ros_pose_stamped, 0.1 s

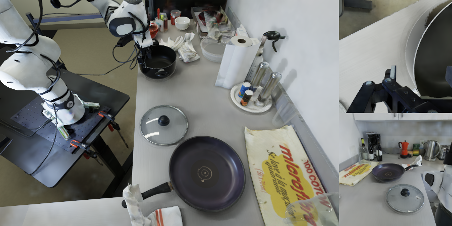R 240 422 146, -1 14 -99, -8 99 14, 72. Camera 733 -277 778, -27 54 -80, 90 44 -1
pose: {position: {x: 0.2402, y: 0.4224, z: 0.1455}, orientation: {x: 0.041, y: -0.997, z: -0.068, w: 0.003}}
gripper: {position: 0.0722}

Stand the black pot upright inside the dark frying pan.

pose: {position: {x: 0.2446, y: 0.4229, z: 0.1255}, orientation: {x: 0.042, y: -0.998, z: -0.046, w: 0.002}}
gripper: {position: 0.0644}
